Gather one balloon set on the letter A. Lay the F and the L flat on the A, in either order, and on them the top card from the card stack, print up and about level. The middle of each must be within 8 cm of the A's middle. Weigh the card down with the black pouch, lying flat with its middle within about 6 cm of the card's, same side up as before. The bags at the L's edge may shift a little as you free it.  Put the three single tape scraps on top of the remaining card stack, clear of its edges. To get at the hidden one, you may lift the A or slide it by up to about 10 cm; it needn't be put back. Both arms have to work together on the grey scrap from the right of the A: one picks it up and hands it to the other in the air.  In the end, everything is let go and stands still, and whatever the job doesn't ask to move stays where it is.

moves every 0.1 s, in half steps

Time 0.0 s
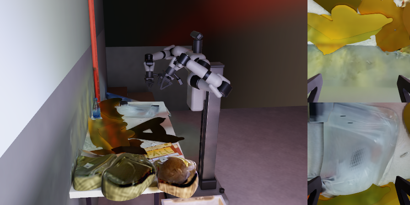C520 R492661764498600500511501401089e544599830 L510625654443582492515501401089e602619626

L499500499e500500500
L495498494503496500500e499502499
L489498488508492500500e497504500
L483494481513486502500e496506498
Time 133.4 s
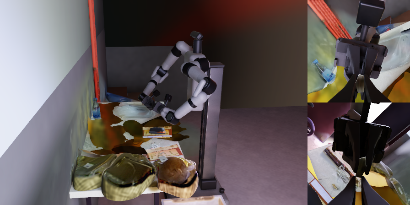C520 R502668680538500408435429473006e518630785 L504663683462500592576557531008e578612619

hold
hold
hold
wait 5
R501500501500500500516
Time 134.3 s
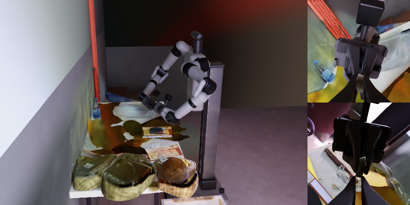C520 R502668680538500408435429473009e518630785 L504664683462500592576557531008e578612619

R501500501500500500516
R500500500500500500511
hold
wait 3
R487476533 L511478474
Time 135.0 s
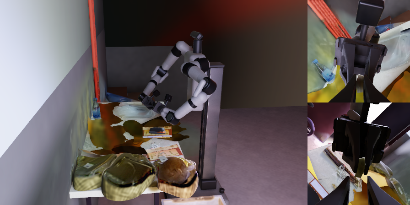C520 R501667681538499408435429474021e517629786 L505663682462500593576557531008e578611619

R474450567 L524454446
R476464554 L514468455
R486490520 L501488483
R506502497 L496494501
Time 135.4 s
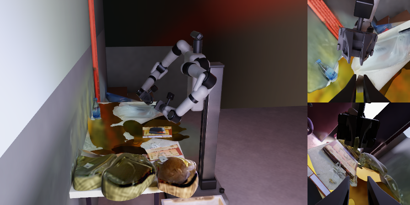C520 R497661689537500407435428474021e517624791 L507659676463502593576558530008e577603618

R506500497 L499496501
R504502499 L499496501
R504502499 L497496500
R504500499
hold
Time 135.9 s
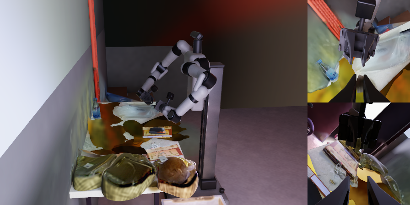C520 R498662689538500407435429474021e517624791 L507658676462501593576558530008e577603618

hold
L501504501497500500500e500498500
L506518497489504499500e499496501
L512538492476508500500e496492501
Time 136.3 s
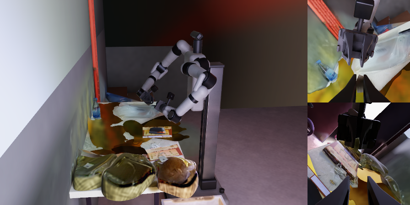C520 R498662689538500407435429474021e517624791 L508660676464503593576559528008e577603618

L517560482462514499500e493486501
L517572471452516500500e491482502
L519582456445520501500e490478504
L524588440439522501500e490478504
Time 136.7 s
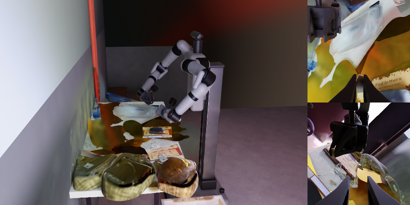C520 R498662689538500407435429474021e517624791 L514675670475534591579562498008e575599618

L523592418432524502500e490474504
L522586399429526502500e490472504
L524582379426526502500e490470507
L517568364428526503500e490468507
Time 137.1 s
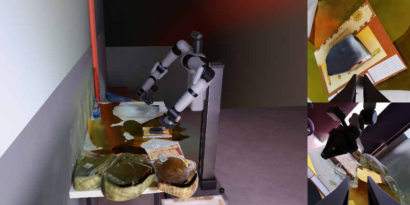C520 R498662689538500407435429474021e517624791 L522693650491573567574550455008e574594619

L511552350428524503500e493468507
L503534344429524505500e495468507
L504518349433524503500e495470507
L501504354440522502500e495474507
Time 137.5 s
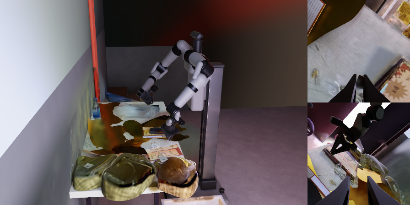C520 R498662689538500407435429474021e517624791 L526701621499596528563523426008e573588620

L493490369447518504500e497476505
L489484389456516505500e500480506
L493486415466512501500e498486504
L493490444477506502500e497492503
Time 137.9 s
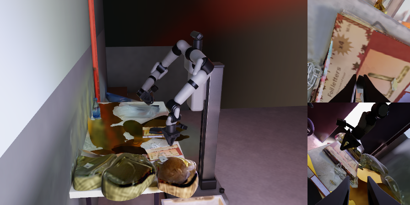C520 R498662689538500407435429474021e517624791 L526699602499600503555503416008e573585621

L492494473489502502500e499496501
L494496487
L494498487
L495498488
L496498487
L495498488
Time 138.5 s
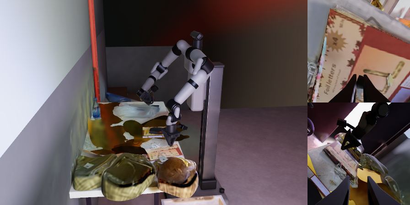C520 R498662689538500407435429474021e517624791 L526699601499600501554501416008e573584621

L496498490
L496498493
L496498496
L497498497
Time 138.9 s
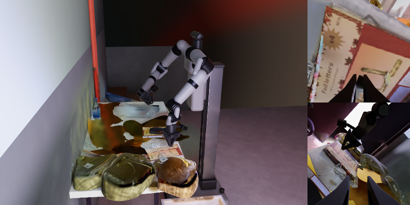C520 R498662689538500407435429474021e517624791 L526699600499600500554500416008e573584621

hold
L499510499
L499518499
L500522503
L504522507
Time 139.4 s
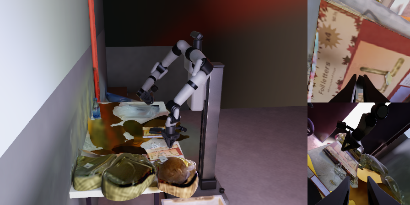C520 R498662689538500407435429474021e517624791 L525701599499600499554499416008e572586621

L504518504
L503514503
L501514504
L503516506
